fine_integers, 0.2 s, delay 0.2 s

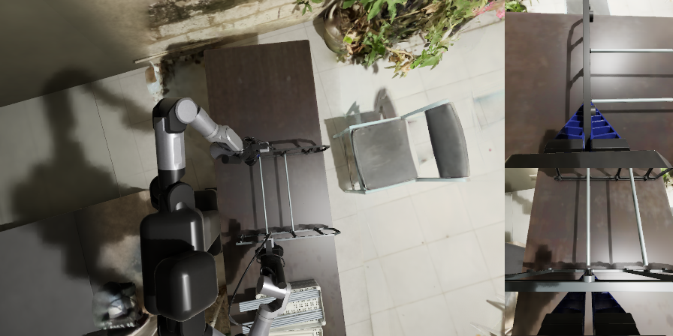R 319 -40 125, 0 54 -84, 100 0 0, 11. L 314 368 127, 50 -4 -87, 0 -100 5, 9. Camera 277 219 1428, 0 6 -100, 100 -10 -1
31914,-4006,12465,-18906,-18957,-5559,1112,31384,36782,12716,29913,212,7973,890

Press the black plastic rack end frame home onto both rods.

31816,-3402,12600,-18850,-18971,-5590,0,31383,36779,12717,29911,212,7969,0
